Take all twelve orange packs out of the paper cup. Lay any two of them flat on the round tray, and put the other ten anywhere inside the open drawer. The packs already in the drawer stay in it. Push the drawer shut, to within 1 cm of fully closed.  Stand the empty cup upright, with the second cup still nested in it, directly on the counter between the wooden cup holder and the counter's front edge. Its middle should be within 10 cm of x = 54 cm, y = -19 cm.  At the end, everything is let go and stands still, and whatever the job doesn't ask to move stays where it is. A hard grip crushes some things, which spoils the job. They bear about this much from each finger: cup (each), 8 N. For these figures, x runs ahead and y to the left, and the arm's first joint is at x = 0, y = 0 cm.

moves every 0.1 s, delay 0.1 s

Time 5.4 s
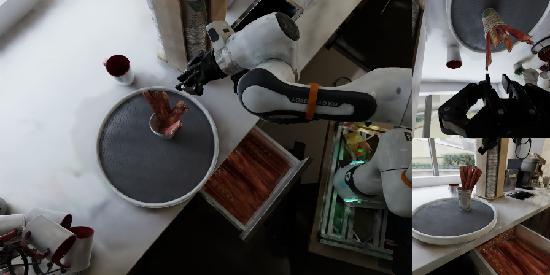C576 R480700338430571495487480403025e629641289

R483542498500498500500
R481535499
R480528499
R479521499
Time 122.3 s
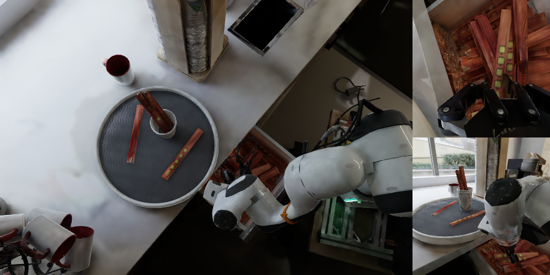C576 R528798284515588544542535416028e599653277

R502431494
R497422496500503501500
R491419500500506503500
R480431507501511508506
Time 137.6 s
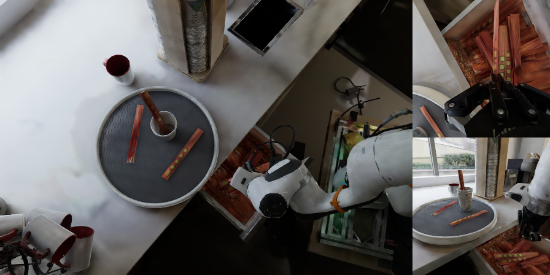C576 R540781285495594535532535412005e628641280

R506541489498493498496
R501536493499495500496
R498531495500497501496
R496523497
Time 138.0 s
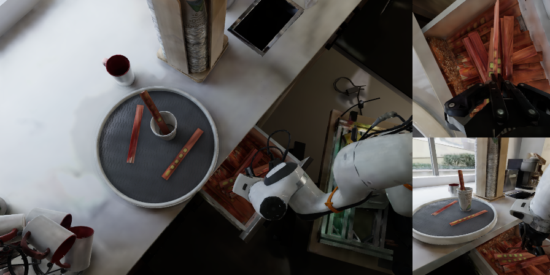C576 R543790283497594534538532413005e621642279

R494518498
R492515499499499503496
R492513499499499503496
R493513499499500503496
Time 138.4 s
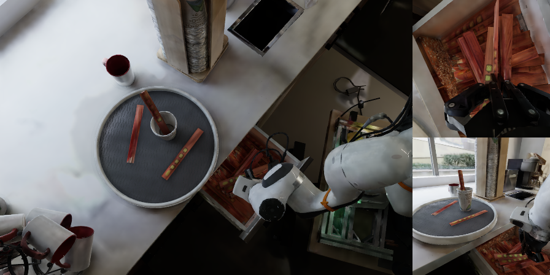C576 R543796283497594534539532414005e615644279

R493512499499500503496
R493512498499500503496
R493511498499499503496
R493509498
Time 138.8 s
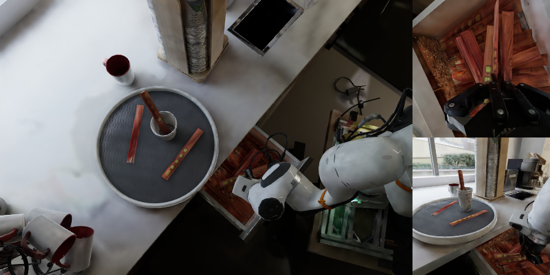C576 R543799283497594534539532414004e612645278

R493506498
R493504498
R493502498
R494501498
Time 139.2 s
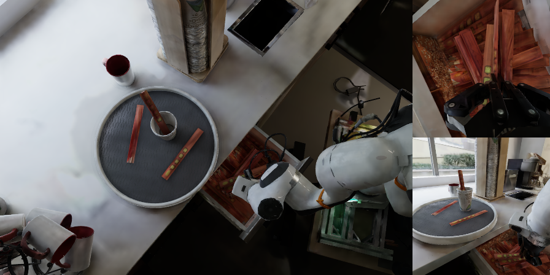C576 R543800283497594534539533414004e611646278

R494501498
R496501498
R497501498
R499501498
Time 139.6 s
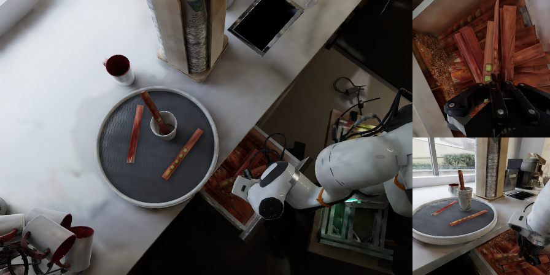C576 R542800283495594533539533414004e611646279

R499501498
hold
hold
hold
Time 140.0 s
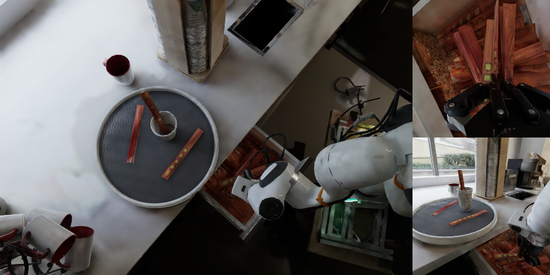C576 R541801282494594533539533414004e610646279

hold
hold
R501499500500500500524
R501499500500500500524
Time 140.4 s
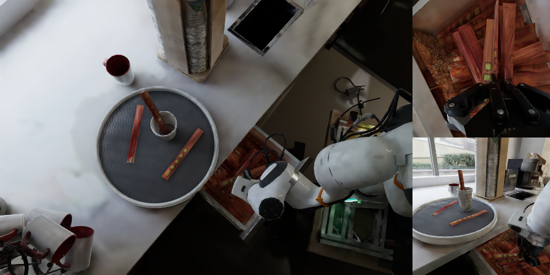C576 R541801282494594533539533414006e610646279

R501499500500500500522
R501499500500500500513
hold
hold
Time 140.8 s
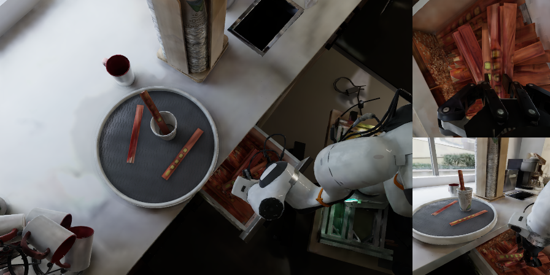C576 R541801282494594533539533414028e610646279

hold
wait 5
R501485499
R501470498
R502446498
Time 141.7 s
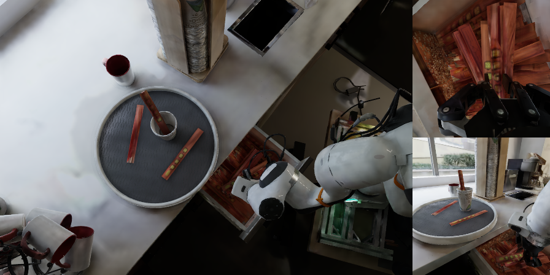C576 R540799282493594533538533414028e614645279

R505428498
R500418503500504501500
R495416507500507503500
R482428515499513506500
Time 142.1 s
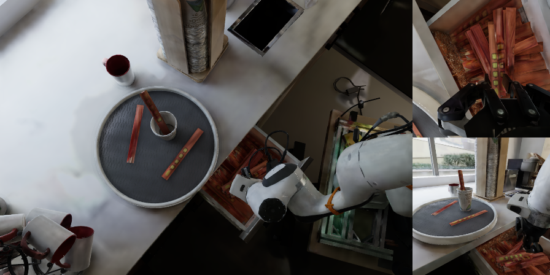C576 R538782282493594533535534413028e625641279

R470440520498517508500
R459451525497521510500
R453458528496524510500
R450461528496525510506
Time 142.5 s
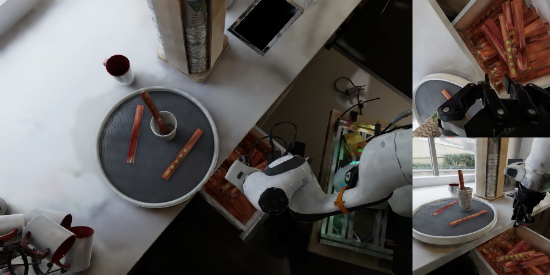C576 R526760289486593534513536407028e636640281

R448462527496525510506
R446464526496526510505
R445465525496526510500
R444466525496526510500
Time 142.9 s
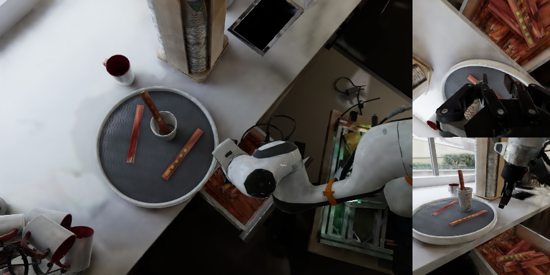C576 R511746298481592535484533407034e633640281

R443466526495526510500
R443466526495525510500
R442466526495525510500
R442466526495525510511
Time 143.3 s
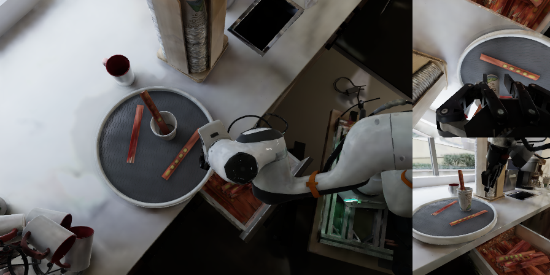C576 R498735306477590537461527412034e626641282

R441467526495526510511
R440467526495526511509
R439467526495526511500
R440468525495525510500
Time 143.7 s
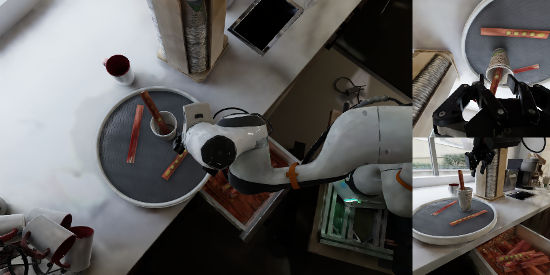C576 R482722315474588541437516424046e617644283

R440468525495524510500
R447474520496521508500
R454481516496517507500
R468492507497511503500
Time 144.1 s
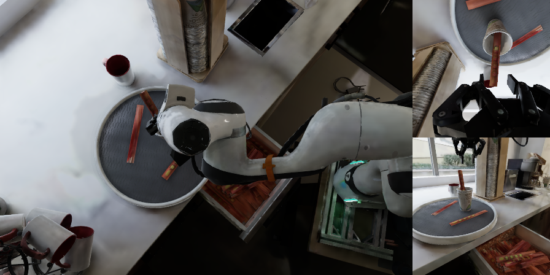C576 R467709324472585545419504442046e605649284

R479500501497506500500
R488504498497503499500
R492506496497502498500
R495506496497501498500
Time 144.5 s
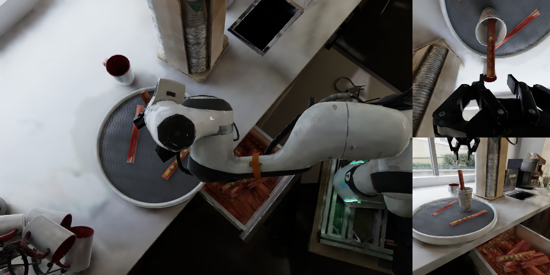C576 R462708325472585546416502446046e600652285

R497506496498501498500
R497505496
R498504497
R498502497
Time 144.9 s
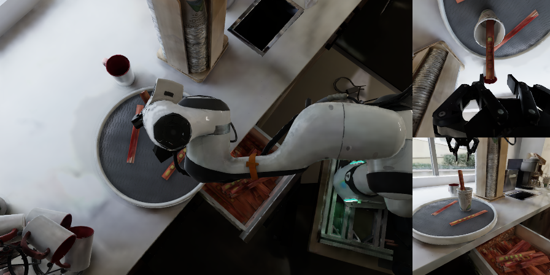C576 R461709325474586544415502447046e599653284

hold
hold
R501499501
R502499501
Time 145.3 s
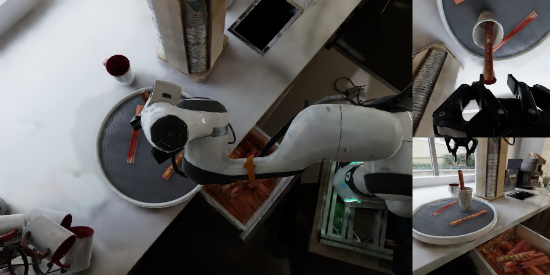C576 R461710324474586544415502447046e598653284

hold
hold
hold
hold
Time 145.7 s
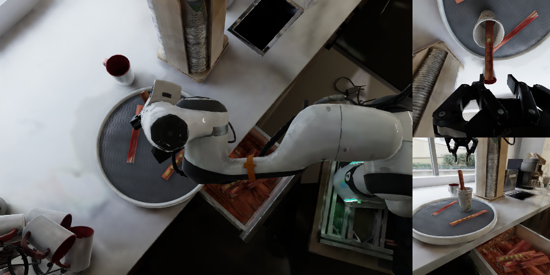C576 R461710325474586544415502447046e598653284

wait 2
R500511503
R498523506
R496537510
R492546513499500501500
R490547514
R488548515
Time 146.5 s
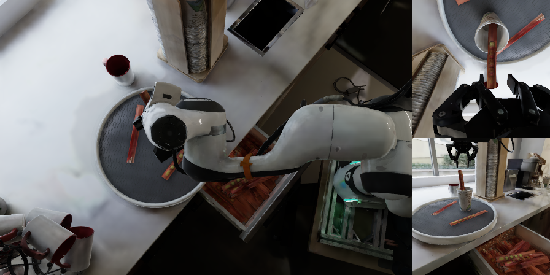C576 R461720327476587544416505446046e596655285

R488548515
R489537512499501503500
R489532511499502503500
R489527511499502503500
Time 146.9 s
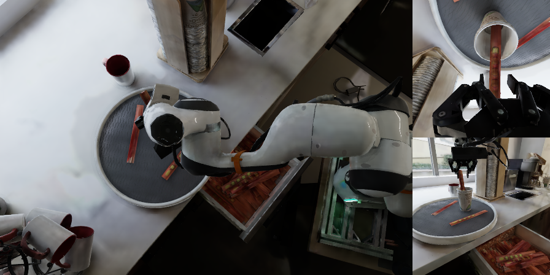C576 R459732331477587544416505446046e592658286

R488525511500501503500
R488524512500501504500
R489517509500501504500
R490511506500501504500
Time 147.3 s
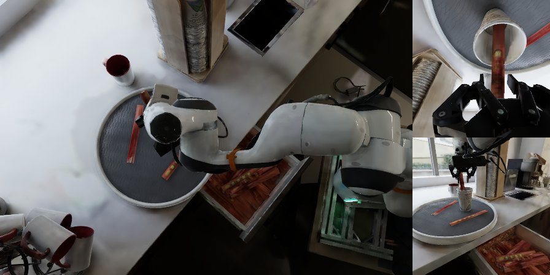C576 R458739334477587544416505446046e589660287

R492506503500501503460
R492502501500501503460
R492502501500501503460
R493502501500501503467
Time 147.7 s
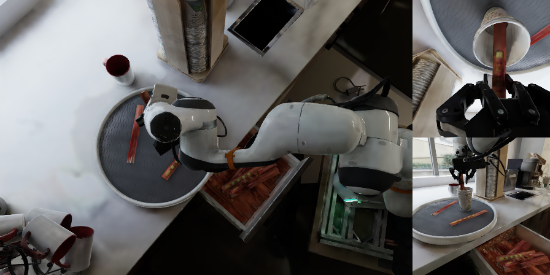C576 R458739335477587544416505446028e589661288

R493502501500501503477
R495503502500501502484
R496503501500501501484
R498503501500500500484
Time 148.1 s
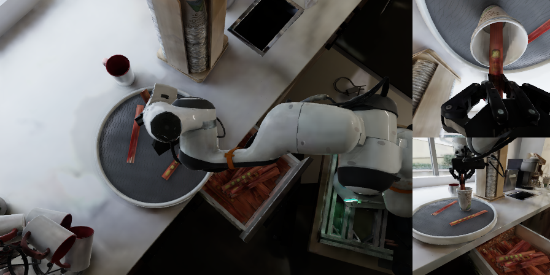C576 R456739335475587544415502447017e588661288

R499503500
R500502500
R500502500
R500502500
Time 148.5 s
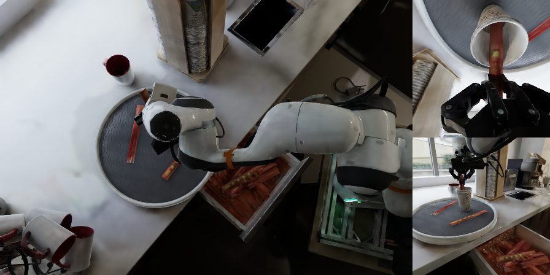C576 R456739335475587543415502447017e588662288

R499489503
R497476506
R494455511
R494437514
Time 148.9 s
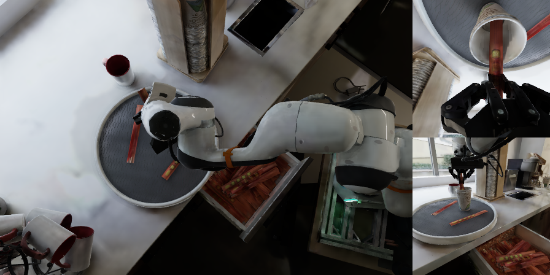C576 R454737336474586544415501447017e588662288

R493427515
R493424514
R493437510
R493450507498499498490
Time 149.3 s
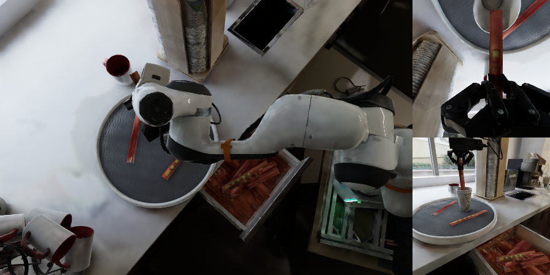C576 R452717342474585546414502448017e587662290

R495471502498498498490
R496485499498498498490
R499493497498498498490
R501495496497498498490
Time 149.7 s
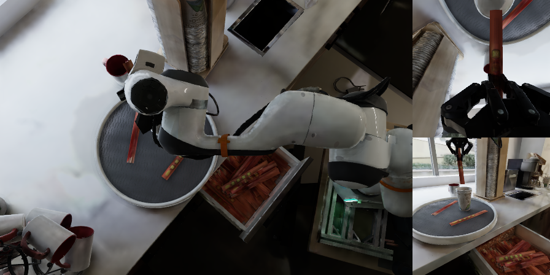C576 R450709344474585546414502448017e585665291

R503494495497498497490
R504493495497498498490
R504492496
R503495497
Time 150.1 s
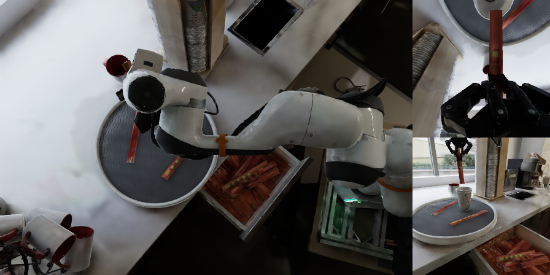C576 R450708343475586544415502448017e584666291

R503498499
R503500500
R503500500
R502500500
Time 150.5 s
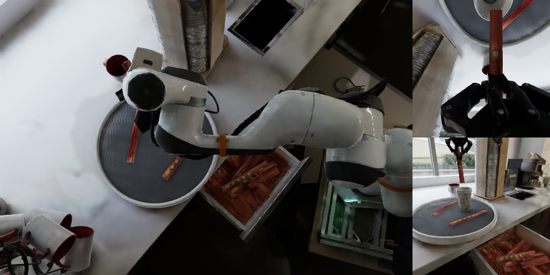C576 R450707343475586543415502447017e585665291

R502500500
R502500500
R502500500
R502500500
R502500500
R502500500
R502500500
R513499490500497497490
R524498480499494495490
R533497470498490494490
R540497464498488493490
R543498462497487492490
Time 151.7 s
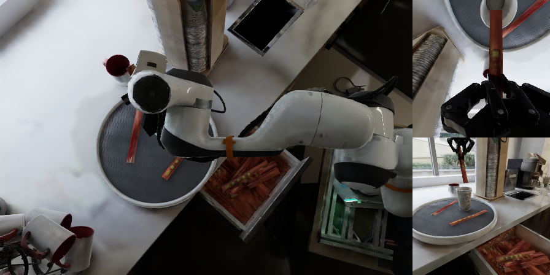C576 R455707339476588541419505442017e589661290

R535500470498490494490
R535504471498489494490
R536508471498488493490
R538510468498487493490
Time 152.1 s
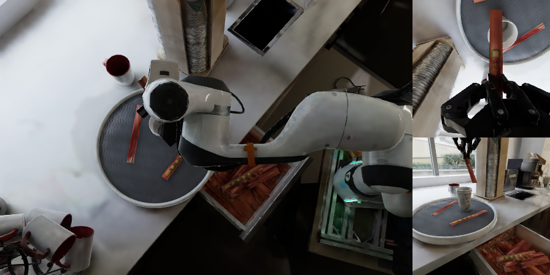C576 R466707330479591537426509434017e599653287

R531508473499489495490
R531509473499489495490
R532511472500487494490
R534513470499486493490
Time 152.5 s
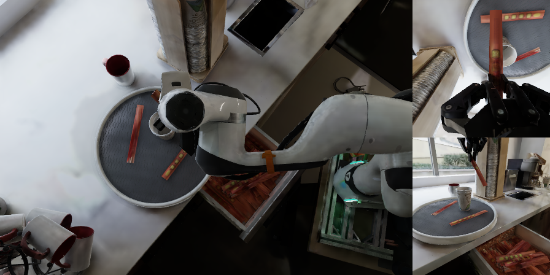C576 R476709322482593533434514426017e607648285

R526511476500489495490
R527512476500488495490
R528515476500487495490
R531518474500486494490
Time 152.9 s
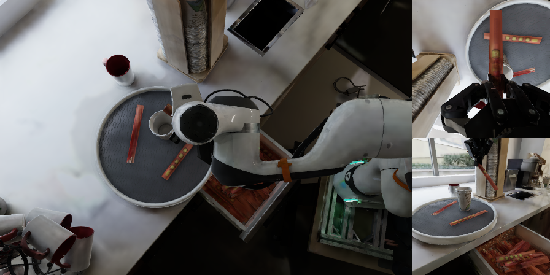C576 R487715314487594530447519418017e615644284

R524515478500488496490
R523516479500488496490
R522519478501487495490
R524523477501486495490
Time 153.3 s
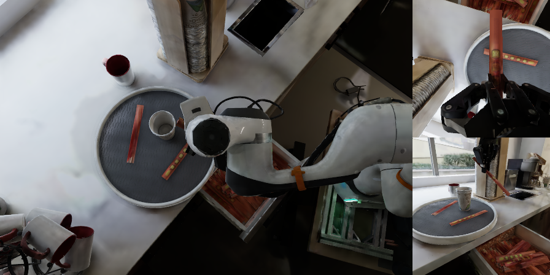C576 R497721308492595529458523412017e621642283

R518519480501488497490
R517520481501488497490
R518522482501487496490
R520526481502486495490
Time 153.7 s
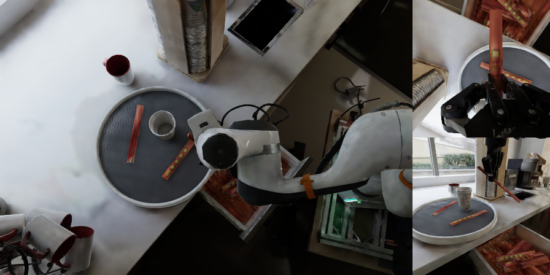C576 R504727302495596528469525408017e625641282

R514521484501488497490
R514522485502488498490
R514524485502487497490
R517528484503486496490
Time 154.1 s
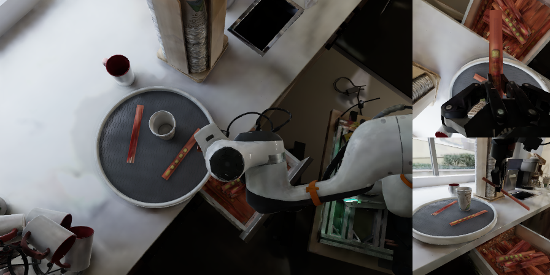C576 R513737297500596527483527405017e628641281

R511522488503488498490
R510524489504487498490
R510526490504486498490
R512530489504485497490
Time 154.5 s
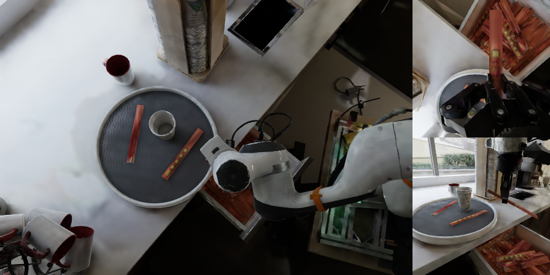C576 R519745293504596528494528404017e629641280

R508524491504488498490
R507525491504488498490
R506528491504487498490
R507533490505485497490
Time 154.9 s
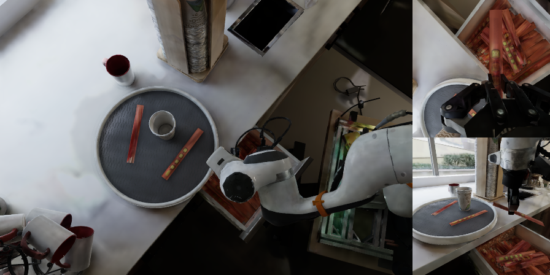C576 R527756289507595530508530405017e629641280

R503528491504487498490
R502531491504487498490
R502534490504487498490
R503538489504486497490
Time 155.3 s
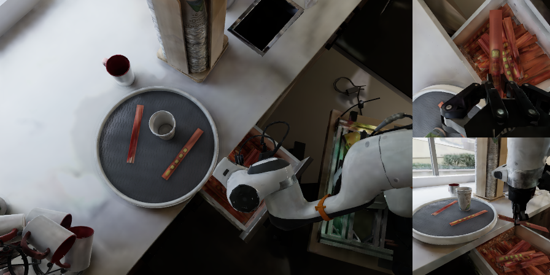C576 R532764287509594533519531407017e627641279

R500532490503488498490
R498534490503488498490
R497536491503488498490
R499541490503487497490
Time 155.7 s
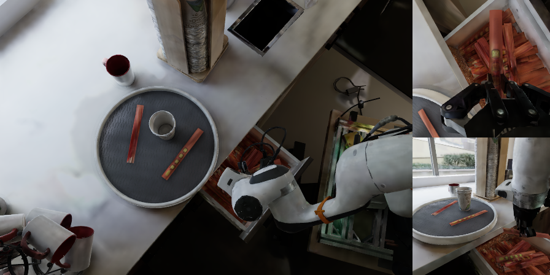C576 R537774284511592537530532410017e623642278

R496533491502490499490
R491535492501493500490
R487533494501495502490
R485533495501497503490
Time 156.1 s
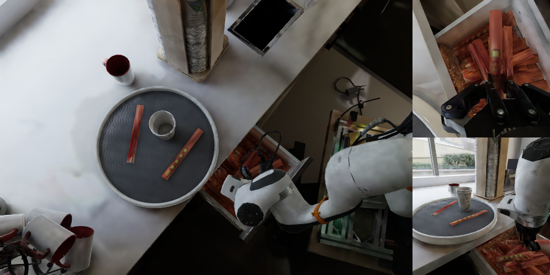C576 R541786283513591539540531414017e616644278

R485531495501498503490
R485525496500499504490
R483521496500499504490
R482517497500499504490
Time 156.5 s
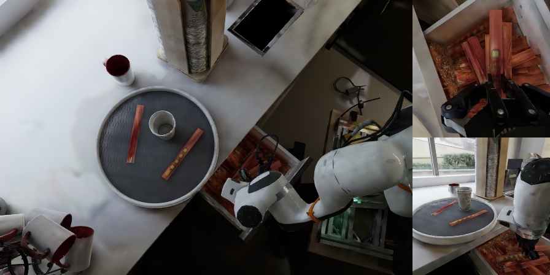C576 R542793282513591539541531414017e611646278

R482515498501499504490
R481515498501499505490
R481514497501499505490
R481514497500500504490
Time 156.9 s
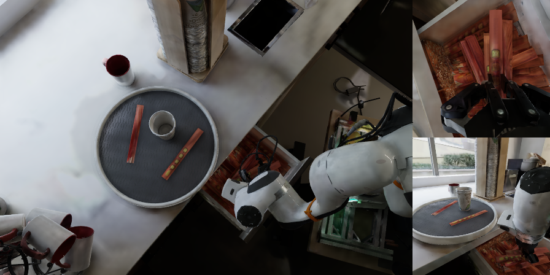C576 R542796283513591540541531414017e608647278

R481514496500500504490
R480512497500499504490
R480509497501499505490
R480507497501499505490
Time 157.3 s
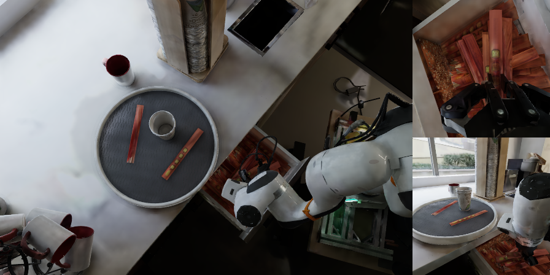C576 R542799283513591539541531414017e606648278

R480505496501499505490
R480504496500499504490
R480504496500499504490
R484504496500500503490
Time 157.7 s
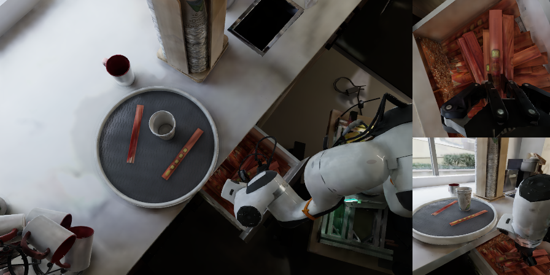C576 R540799282511591540541532415017e605649278

R489504498
R495503498
R498501499
hold
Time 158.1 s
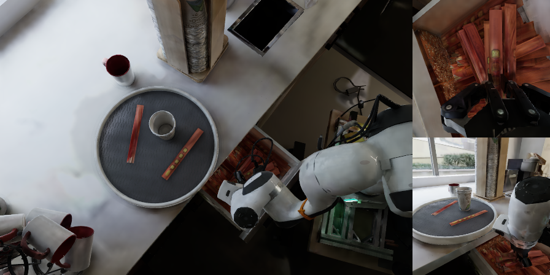C576 R537800282509591540540533415017e603650278

R501498500
R501498501
R502498501
R502498501
R502498500
R502498500
R502498500
R502498500
R502498500500500500524
R502498500500500500524
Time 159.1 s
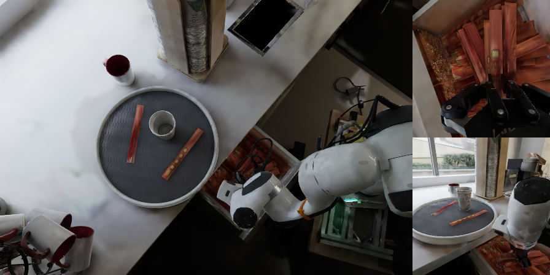C576 R537801282509591540540533415017e603650278

R502498500500500500524
R502498500500500500515
R502499500500500500506
hold
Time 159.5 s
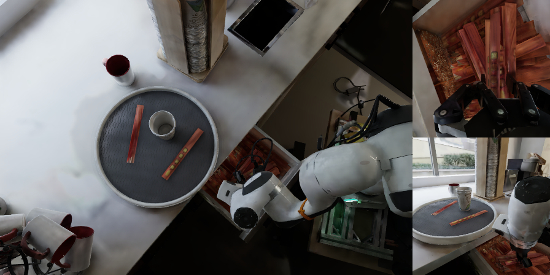C576 R537800282509591540540533415040e603650278

hold
hold
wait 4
R499486499
R499471498
